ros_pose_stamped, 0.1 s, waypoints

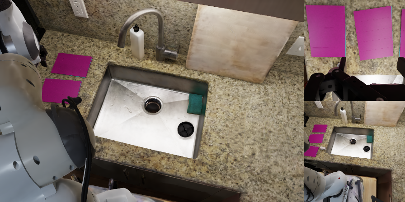R 469 326 220, 0 8 -100, 99 -12 -1, 79. Camera -3 -165 1023, 46 5 -89, 12 -99 0
pose: {position: {x: 0.4693, y: 0.3265, z: 0.2202}, orientation: {x: -0.748, y: -0.662, z: -0.029, w: 0.030}}
gripper: {position: 0.0792}

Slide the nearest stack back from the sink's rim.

pose: {position: {x: 0.4693, y: 0.3265, z: 0.2202}, orientation: {x: -0.749, y: -0.661, z: -0.031, w: 0.031}}
